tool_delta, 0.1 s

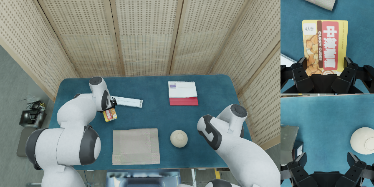R 402 1001 302, -1 100 1, -100 -1 3, 85. L -239 1065 489, 2 100 -5, -93 0 -37, 70. Camera 1170, -2 87 50, 100 2 0

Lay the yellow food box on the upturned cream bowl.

R505456492501501496501 L516473489500494499460
